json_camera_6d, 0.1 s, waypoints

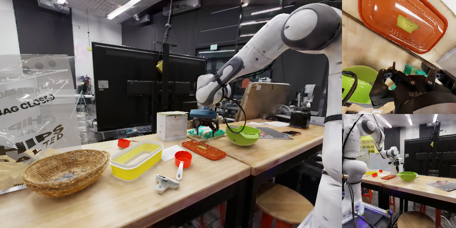R 201 126 918, 7 94 32, -89 -8 45, 88. Camera 323, 3 -98 -18
{"arm": {"position": [0.201, 0.126, 0.918], "rotation": [-0.449, 0.320, -0.835, -0.891, -0.084, 0.447], "gripper": 0.088}}

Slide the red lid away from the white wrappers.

{"arm": {"position": [0.165, 0.135, 0.920], "rotation": [-0.413, 0.329, -0.849, -0.909, -0.095, 0.405], "gripper": 0.088}}
